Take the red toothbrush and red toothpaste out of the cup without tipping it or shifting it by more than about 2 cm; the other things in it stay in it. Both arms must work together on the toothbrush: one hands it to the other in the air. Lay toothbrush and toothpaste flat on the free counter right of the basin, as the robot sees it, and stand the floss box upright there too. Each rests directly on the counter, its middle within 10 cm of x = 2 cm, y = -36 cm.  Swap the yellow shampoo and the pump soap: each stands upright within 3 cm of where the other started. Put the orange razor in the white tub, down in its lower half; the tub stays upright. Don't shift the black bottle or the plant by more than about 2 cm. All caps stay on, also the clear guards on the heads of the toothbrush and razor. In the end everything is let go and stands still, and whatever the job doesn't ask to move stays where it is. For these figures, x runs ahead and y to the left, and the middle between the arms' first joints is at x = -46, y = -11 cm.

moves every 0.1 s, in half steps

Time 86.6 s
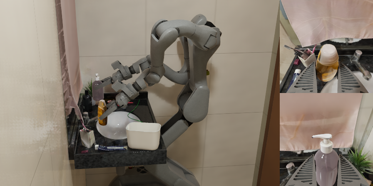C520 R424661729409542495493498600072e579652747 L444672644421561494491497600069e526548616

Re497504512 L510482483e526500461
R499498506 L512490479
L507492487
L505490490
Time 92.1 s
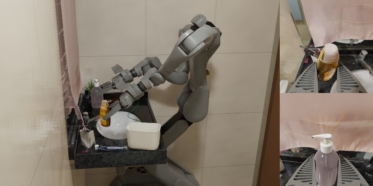C520 R427660694412542477473498596072e574652746 L450667632420560494490497600061e550555591

R503498470500494500490
R503498476
R501498476500496500490
R503498470500496500490
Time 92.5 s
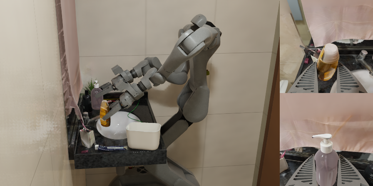C520 R428660689413542474470497595072e573652746 L450667632420560494490497600061e550555591

R503496468498494500490
R501496470
R501498468500494500490
R503498468
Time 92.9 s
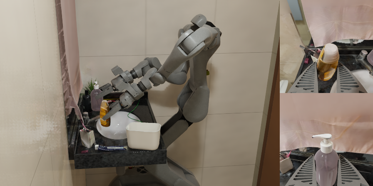C520 R428660683414542471467497594072e572651744 L450667632420560494490497600061e550555591

R503498468500494500490
R501496476
R498498478500496500490
R499502472498494500490
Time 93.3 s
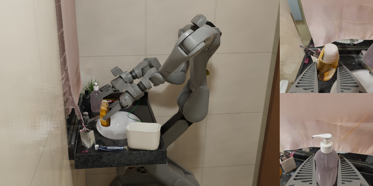C520 R428660678415542468464497593072e570651743 L450667632420560494491497600061e550555591

R499504468
R499506468500494500490
R499504468e486498503
R497502470500494500490
